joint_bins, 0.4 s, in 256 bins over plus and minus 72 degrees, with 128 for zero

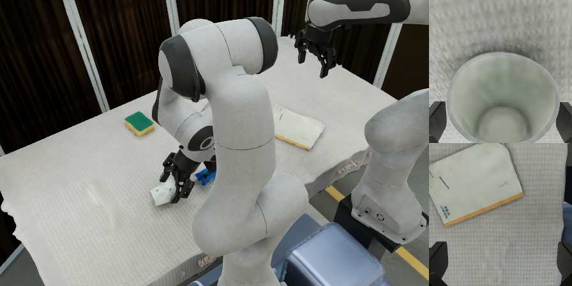R joints -1 -40 1 -153 1 113 45, 334 -248 314, -1 0 -100, -100 0 1, 85. L joints -6 13 -6 -151 68 142 -19, 381 249 36, 10 54 -83, -99 17 0, 85. Camera -395 619 1081, 58 -41 -70, -57 -82 0

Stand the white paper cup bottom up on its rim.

128 128 128 128 128 128 128 255 141 122 130 122 106 151 161 255
